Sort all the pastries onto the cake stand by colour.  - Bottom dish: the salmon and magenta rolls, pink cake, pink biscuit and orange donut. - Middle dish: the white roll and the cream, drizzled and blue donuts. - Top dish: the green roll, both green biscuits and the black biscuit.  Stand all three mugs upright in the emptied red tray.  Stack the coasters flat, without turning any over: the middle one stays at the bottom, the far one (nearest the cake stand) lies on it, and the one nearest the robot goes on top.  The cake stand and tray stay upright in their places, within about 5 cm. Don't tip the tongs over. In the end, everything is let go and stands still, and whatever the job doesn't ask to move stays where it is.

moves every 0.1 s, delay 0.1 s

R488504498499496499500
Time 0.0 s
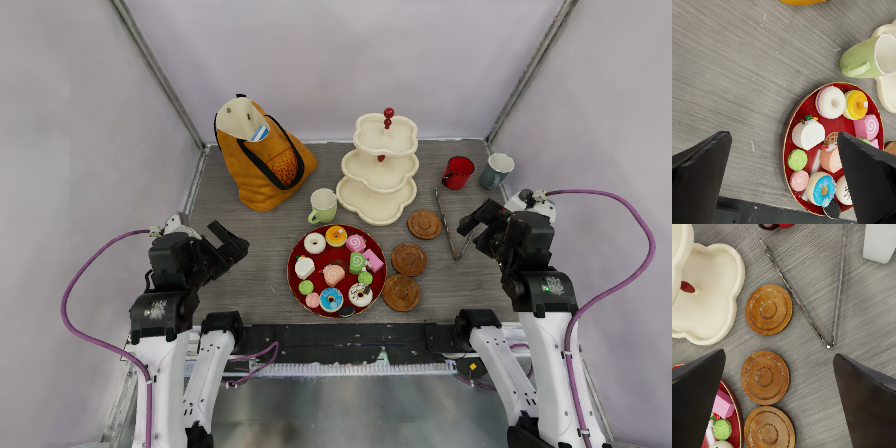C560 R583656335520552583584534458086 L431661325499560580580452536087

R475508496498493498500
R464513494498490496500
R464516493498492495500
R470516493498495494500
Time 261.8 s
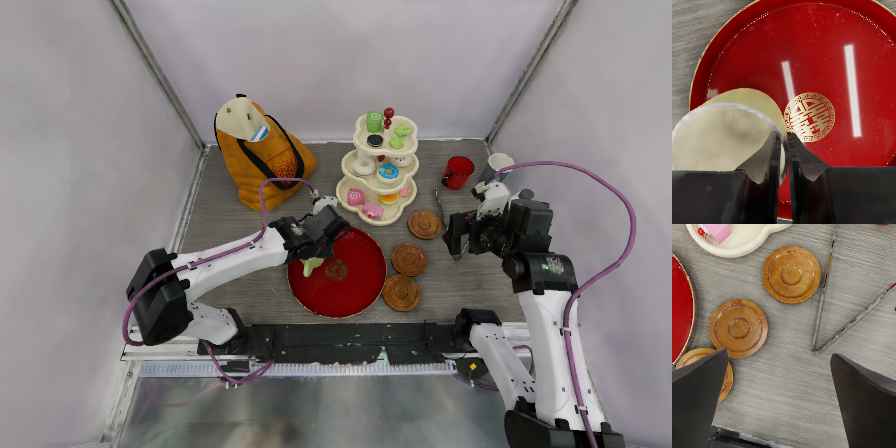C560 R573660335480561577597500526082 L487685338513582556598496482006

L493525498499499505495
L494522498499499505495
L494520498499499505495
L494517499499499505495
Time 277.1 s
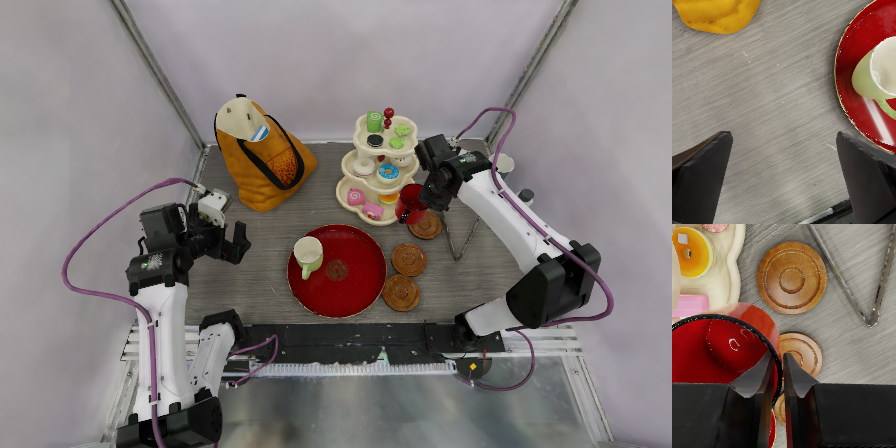C560 R559667360525585547586503449006 L432660335532561572591501459085

R477508457497501497495
R479508457498502497495
R480509458498502496495
R481510458498503496495
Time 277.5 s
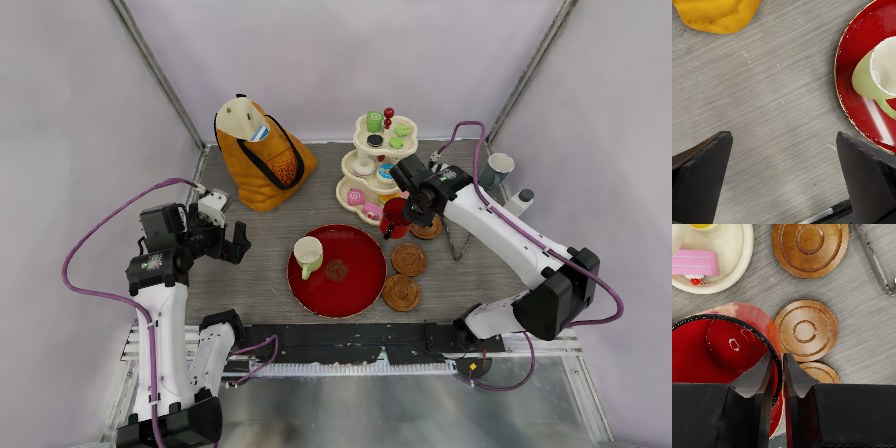C560 R547668349522585548588503453006 L432660335532561572591501459085

R482510459498503495495
R483511460499503495495
R485512460499503494495
R486513461498503493495
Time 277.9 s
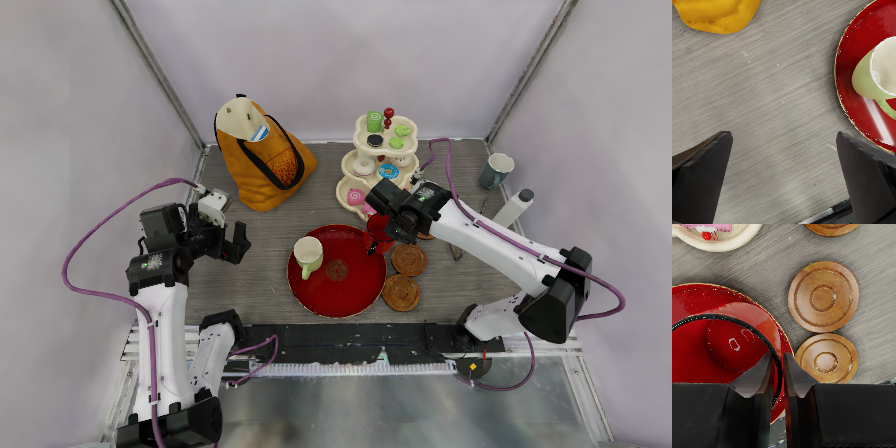C560 R536670339519585550589506455006 L432660335532561572591501459085

R486515463498503492495
R486516464498503491495
R485513466499503491495
R485510467501503492495
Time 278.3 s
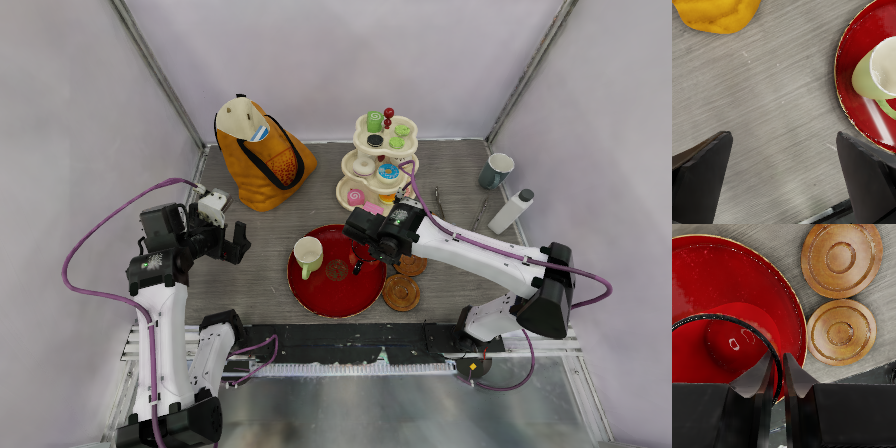C560 R526674327519585549590505457006 L432660335532561572591501459085

R484507470502502492495
R484509472503502493495
R485512474503502493495
R490519478503502492495
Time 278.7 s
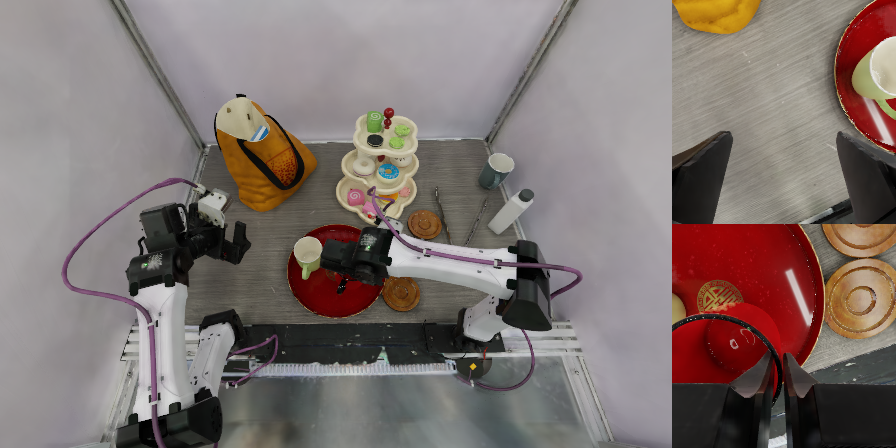C560 R515678317518585549591505459006 L432660335532561572591501459085

R494522483503502492495
R501516491503502492495
R505516496503502493495
R508516499503502493495
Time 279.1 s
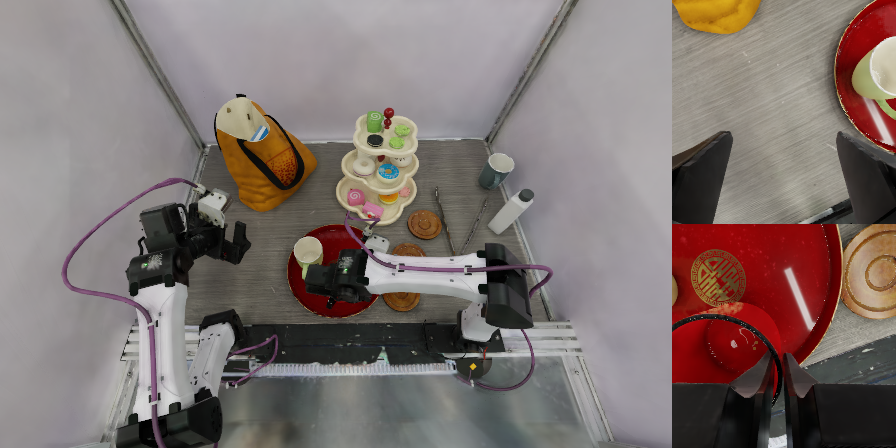C560 R509684311519585550591504459006 L432660335532561572591501459085

R512515499503501492495
R515519499502500491495
R518519500502500490495
R519518500502500490495
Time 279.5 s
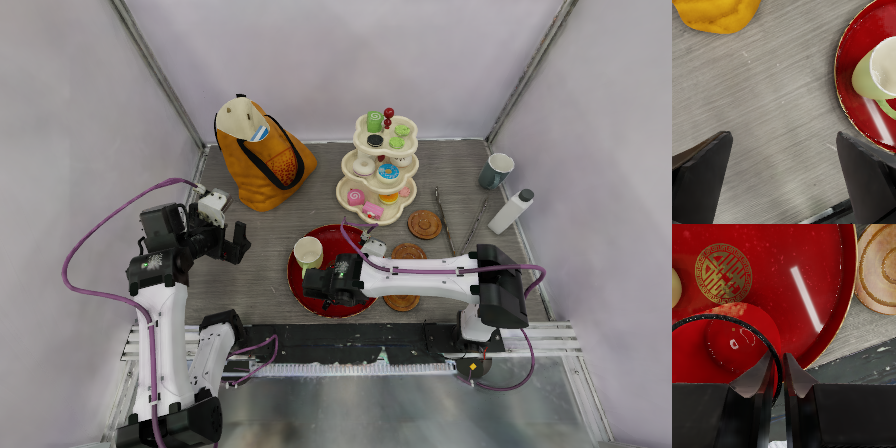C560 R507688310517585550590507457006 L432660335532561572591501459085

R518514501502500490495
R518514501502499490495
R518513501502499490495
R519515501502499489495
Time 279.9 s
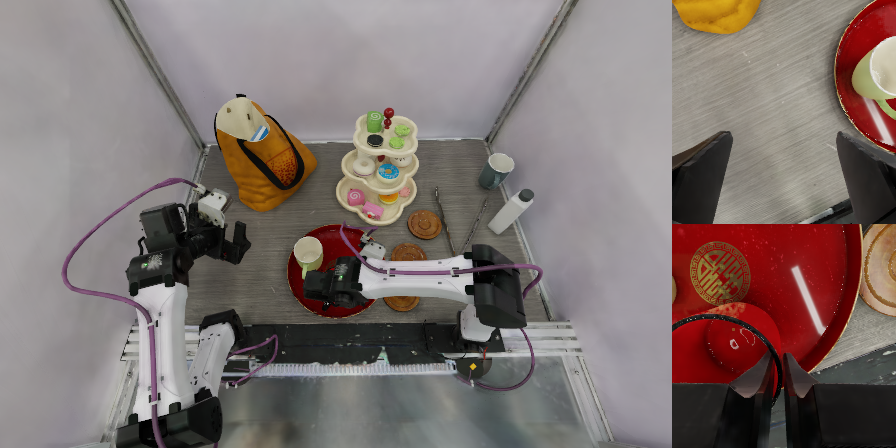C560 R506691311517585550590507457006 L432660335532561572591501459085

R520515500502499489495
R520513500502499489495
R521510500502499489495
R520507501502499489495
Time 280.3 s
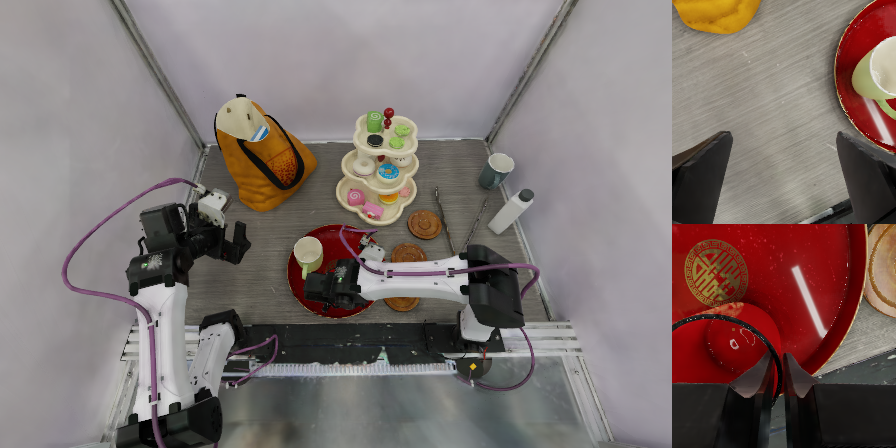C560 R506693311517585550590507457006 L432660335532561572591501459085

R520506501502499489495
R521506500502499489495
R522506500502499488495
R521505500501499489495
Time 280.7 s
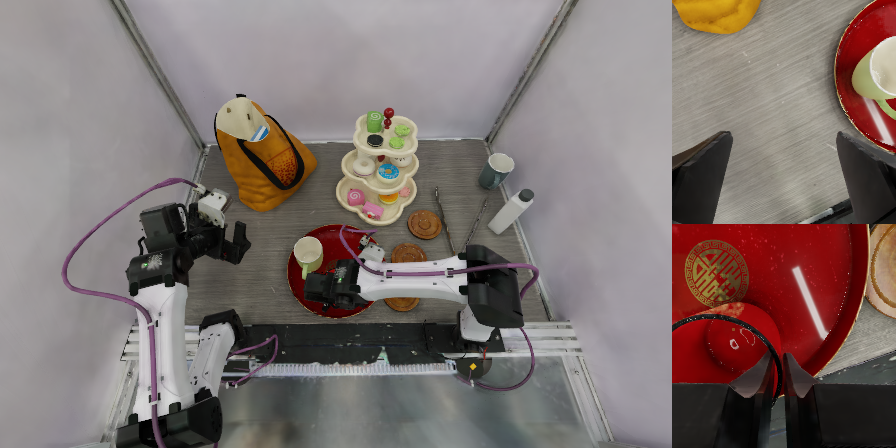C560 R507694311517585551590507457006 L432660335532561572591501459085

R517502500501500491495
R513500500500500494495
R509499500500500496495
R505500499
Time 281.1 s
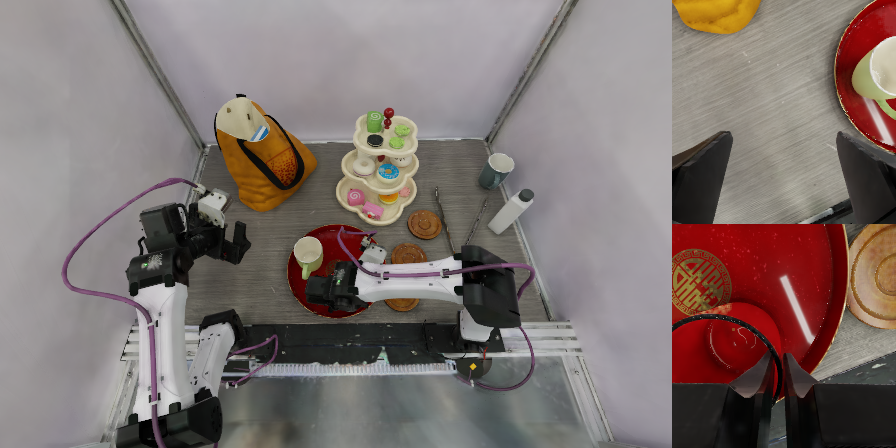C560 R510695311523583552591501458006 L432660335532561572591501459085

R502500499
hold
hold
hold
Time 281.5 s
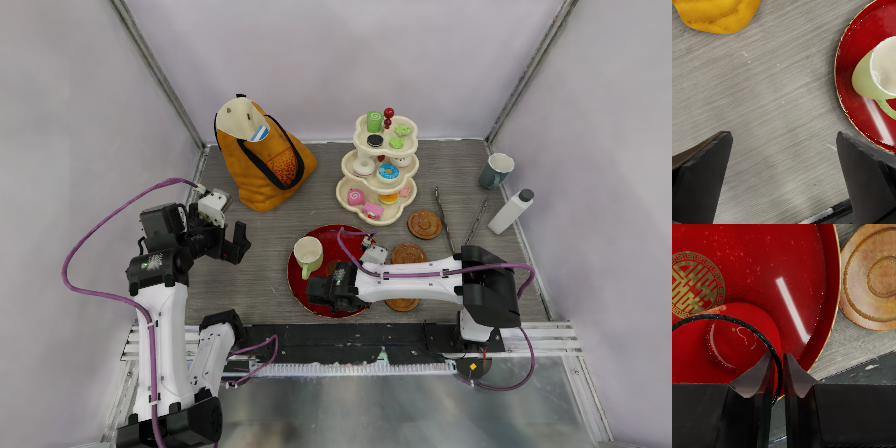C560 R512695311525582551591500458006 L432660335532561572591501459085

R500500500500500500531
R499500500500500500531
R499500499499500500527
R499501498
R499501498
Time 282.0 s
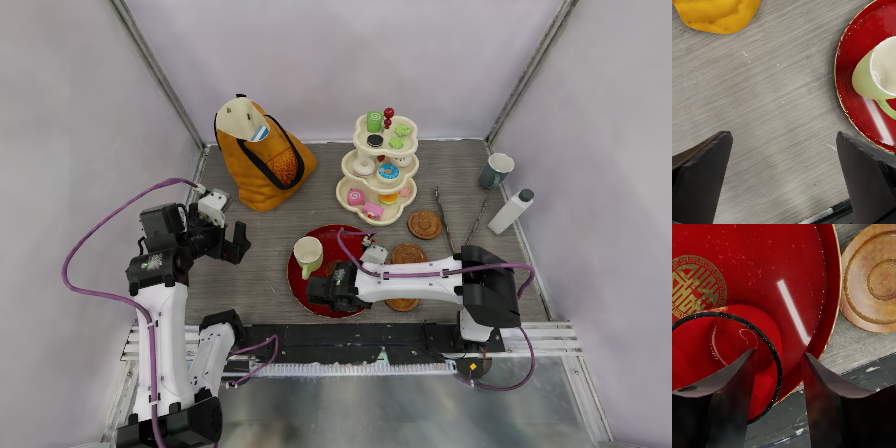C560 R512695311525581553591500457035 L432660335532561572591501459085

R499501498
R499501498
R499494498
R500487498
R499480498
R498475498
R498468498
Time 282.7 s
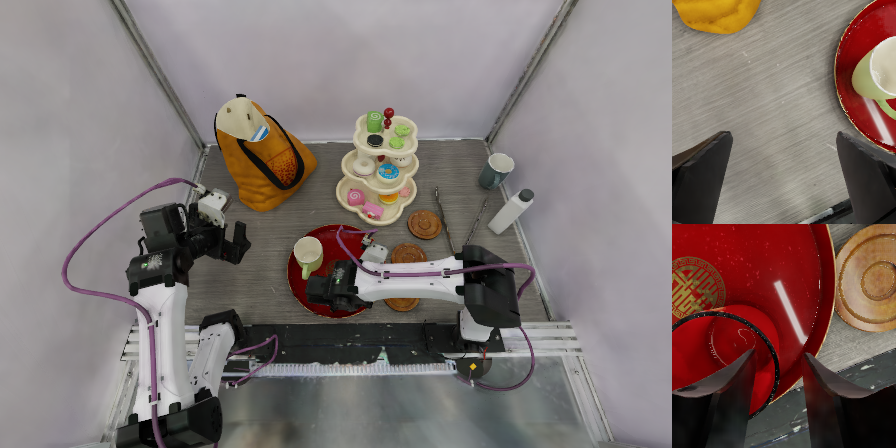C560 R512693311526581552591499457035 L432660335532561572591501459085

R500462498
R507460504499499502500
R516461511
R527470519500497501500
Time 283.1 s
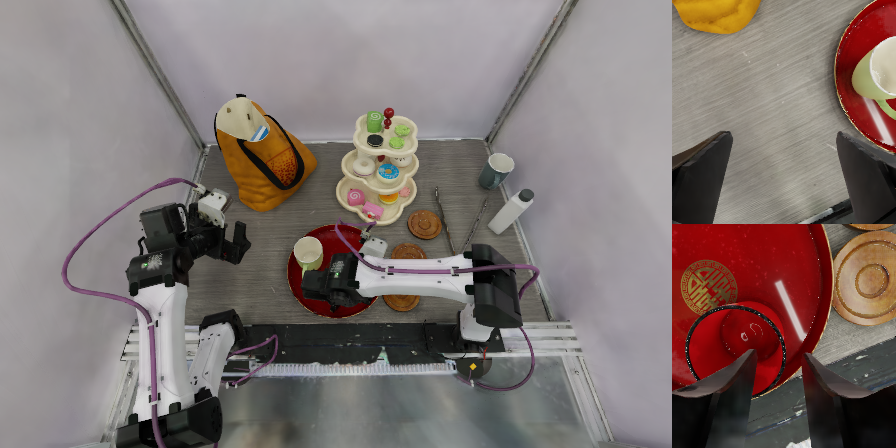C560 R511684312525581552591499458035 L432660335532561572591501459085

R533477527501496501500
R536486531501494500500
R536493532502492498500
R532496535503491499500
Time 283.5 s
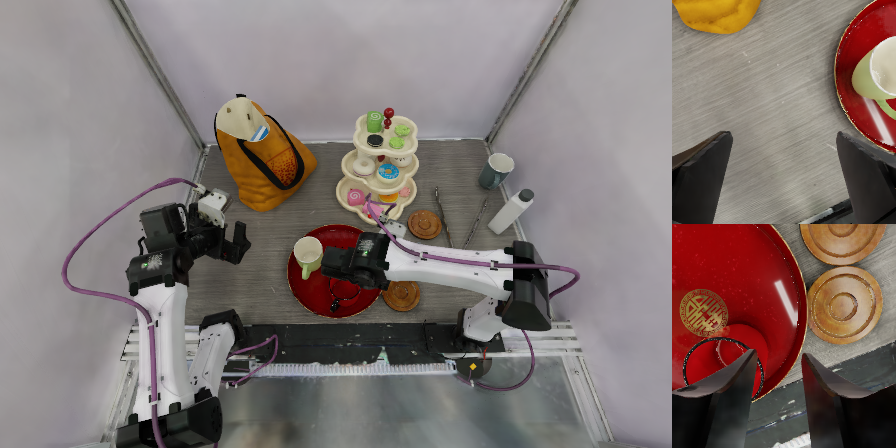C560 R522678318525582551591499458035 L432660335532561572591501459085

R529497536504490500500
R528497537505490500500
R527495538506490501500
R525495539506490501500
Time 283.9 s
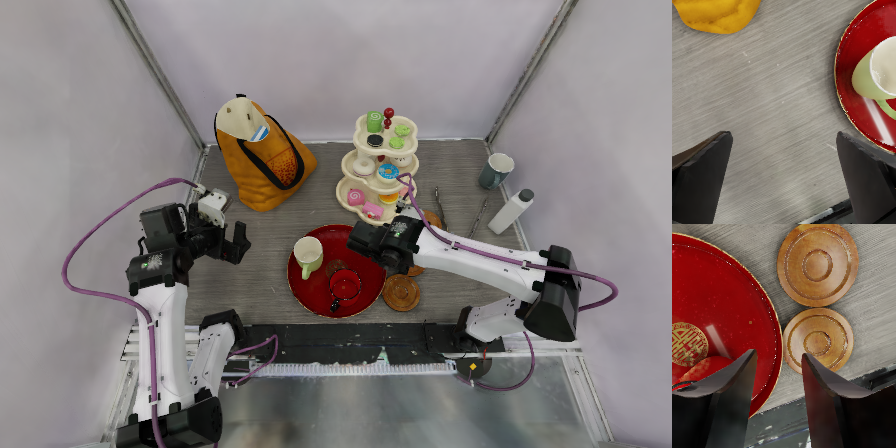C560 R534678327524582552592497462035 L432660335532561572591501459085

R525496539506490501500
R525496539505489501500
R524496538505489501500
R522496538505488502500
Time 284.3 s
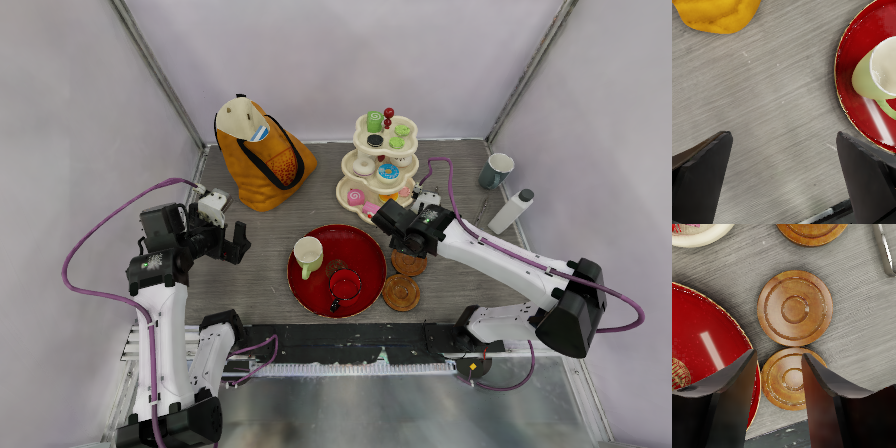C560 R546677337524580555593496465035 L432660335532561572591501459085

R521496538505488503500
R520496539505487503500
R520495540505487503500
R519494541506487503500
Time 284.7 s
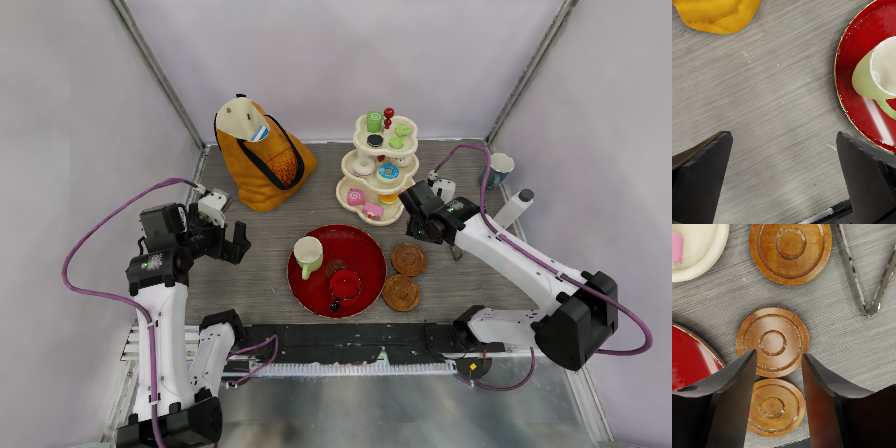C560 R557677347523580556595495468035 L432660335532561572591501459085

R520493541507487503500
R520494542507487503500
R520495543507487503500
R520496544507487503500
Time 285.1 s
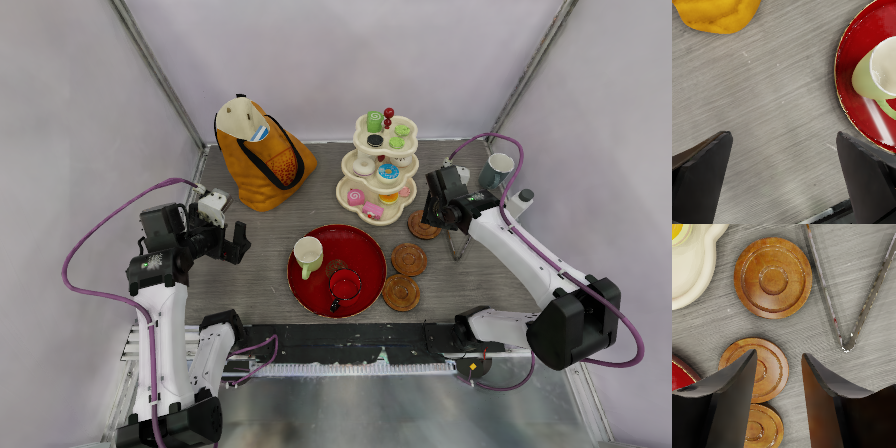C560 R567677355520580557596496473035 L432660335532561572591501459085

R520494546508487503500
R521490549509487503500
R521485552511487502500
R522480555513487502500
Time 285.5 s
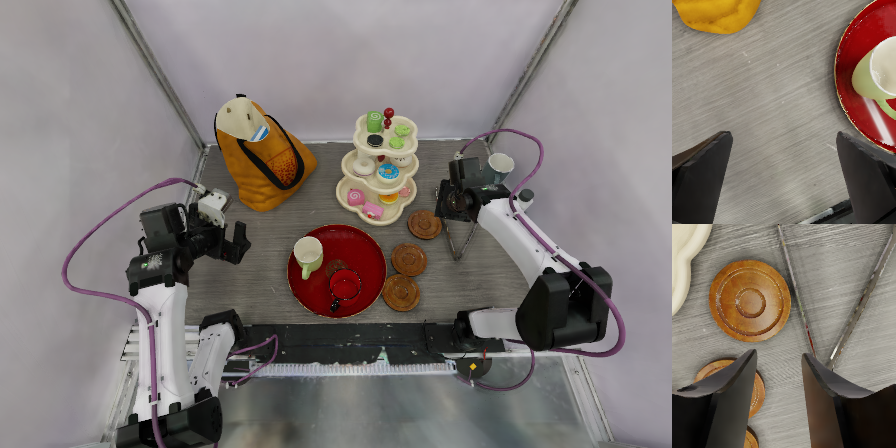C560 R577680362516582555597495478035 L432660335532561572591501459085

R523478556514487502500
R525478556514488502500
R526478556514488502500
R526479555514488501500
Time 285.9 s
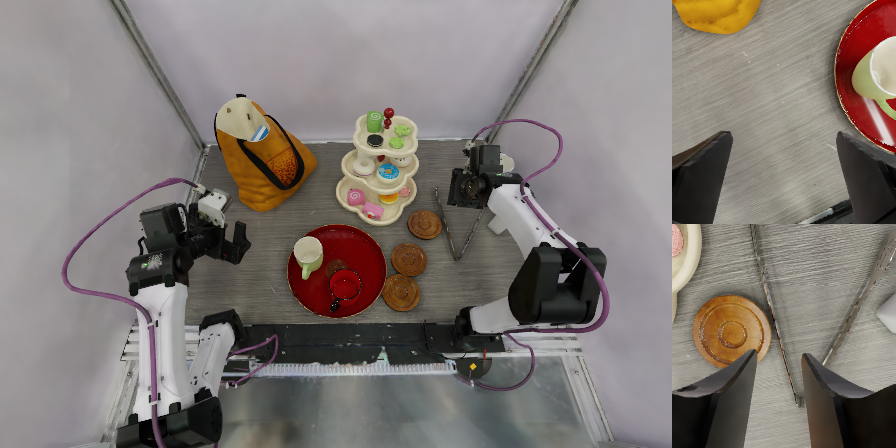C560 R587680372512581557598497483035 L432660335532561572591501459085

R527478554514488501500
R528478554513488500500
R529478554513488500500
R530479554513489500500
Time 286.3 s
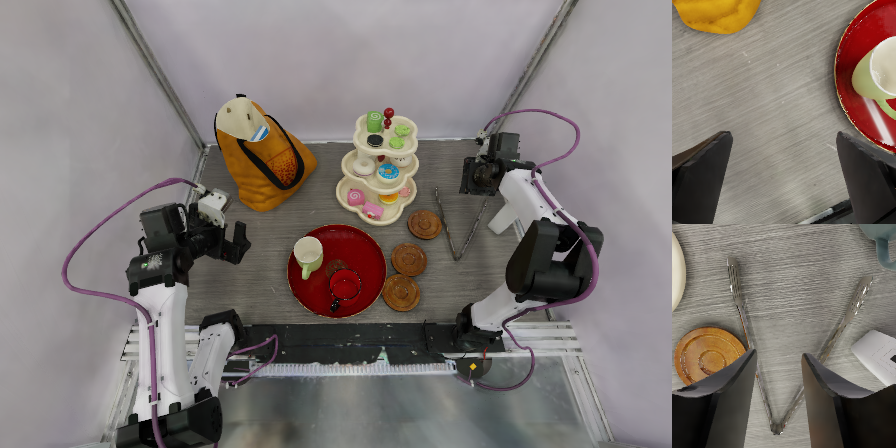C560 R597680383508580559599499488035 L432660335532561572591501459085

R530481551513489500500
R530481549512489500500
R530481548512489500500
R528481545511489500500
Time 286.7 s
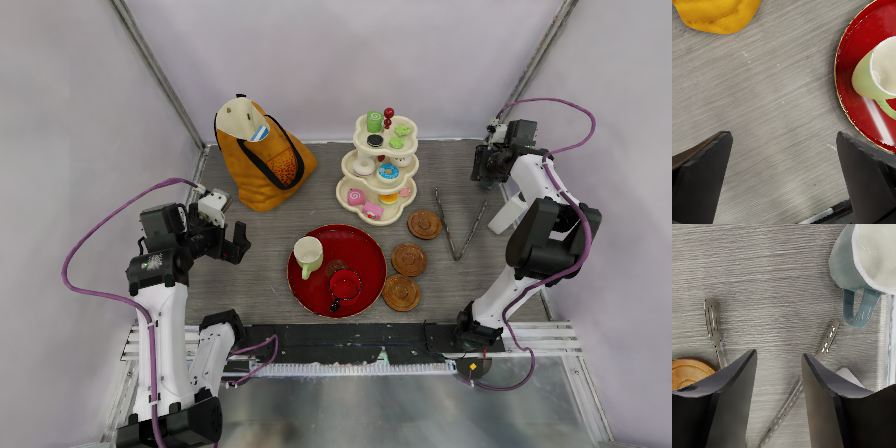C560 R607679394505578562600500492035 L432660335532561572591501459085

R525483539510490500500
R520484533509490500500
R511485525509492500500
R509485523509492500500
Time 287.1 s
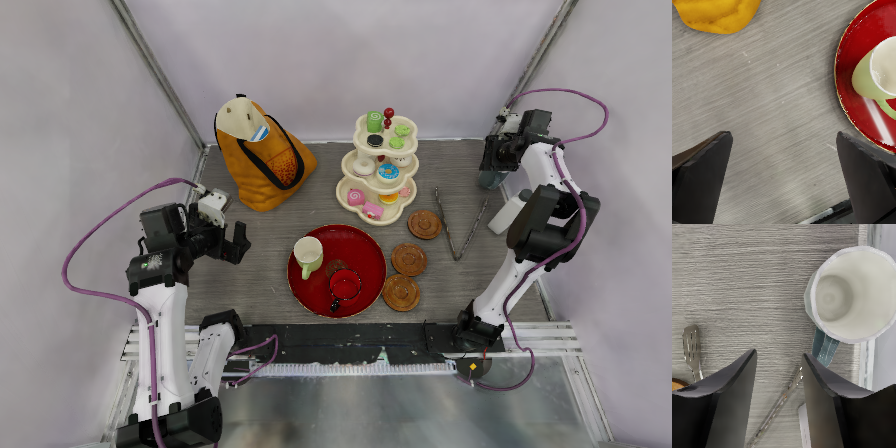C560 R615678403502577564600500497035 L432660335532561572591501459086

R508485522508493500500
R510484524509493499500
R511485523509494499500
R510486519508495500500
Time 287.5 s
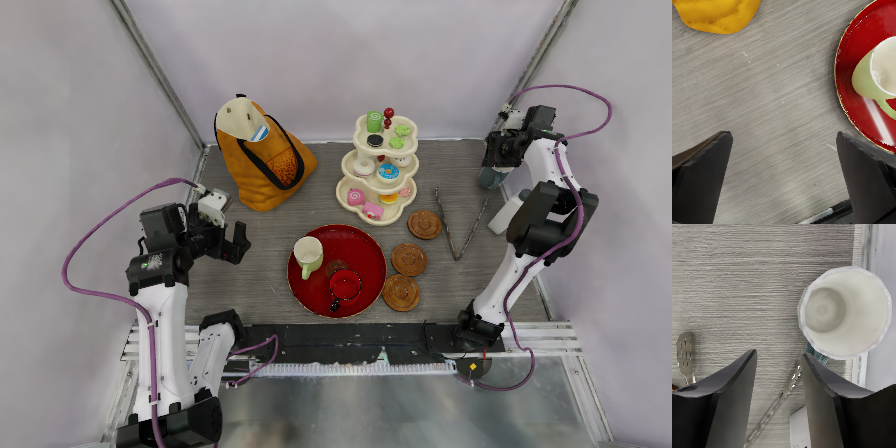C560 R618678406500576565600500500035 L432660335532561572591501459086

R509485520508495500500
R509484520509495500500
R509485520509495500500
R507486517509495500500
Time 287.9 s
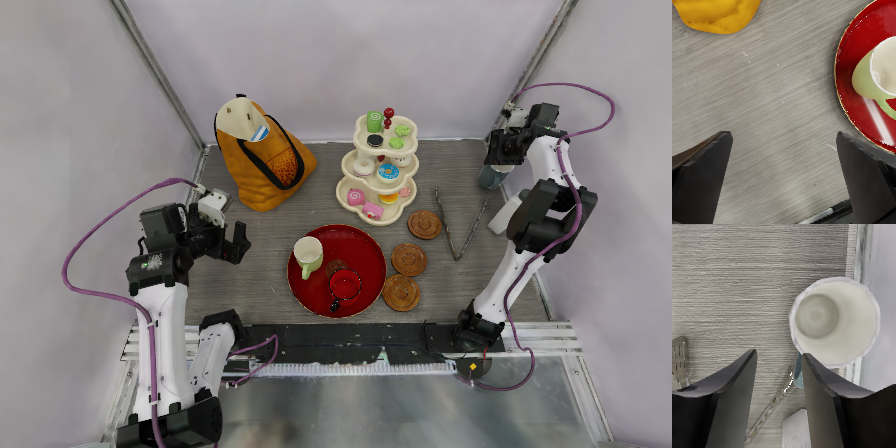C560 R620678408499576565600500501035 L432660335532561572591501459086

R505486516509495500500
R503486514508495499500
R502485514508496499500
R502485514508496499500
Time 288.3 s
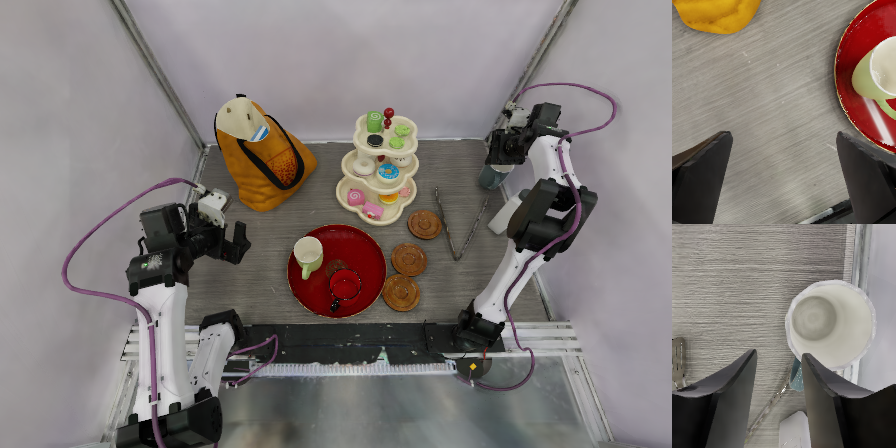C560 R621678408499576565600500501035 L432660335532561572591501459086

R503485515509496499500
R503486514508496499500
R503489511507498499500
R503493508505499500500
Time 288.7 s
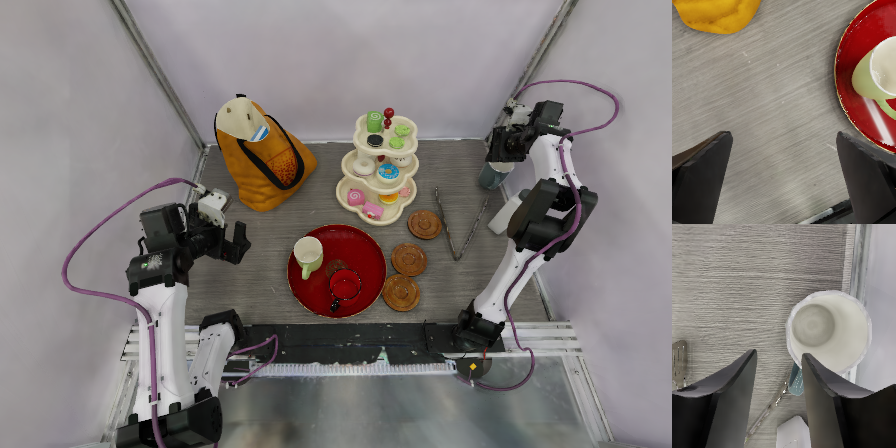C560 R621676410497574568600500504035 L432660335532561572591501459086

R501497505
R500499502
hold
hold
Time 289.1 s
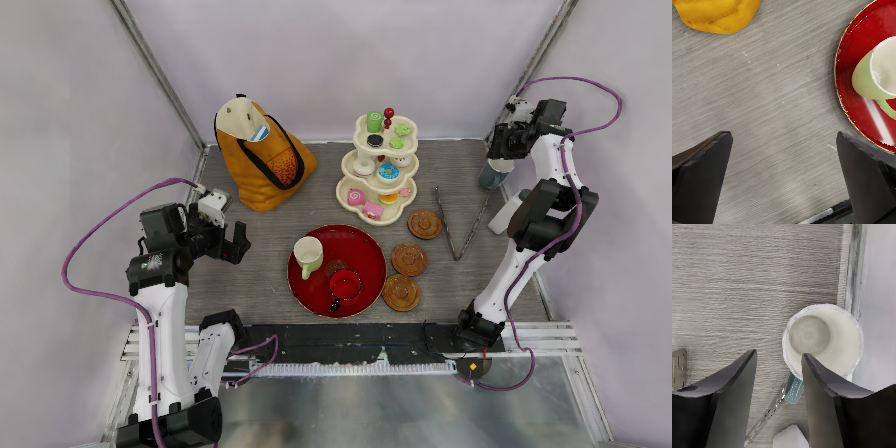C560 R621674412496571570600500505035 L432660335532561572591501459086

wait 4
R500502499
hold
hold
R500513501
R500522504
R500523504
R499529503
R498529502
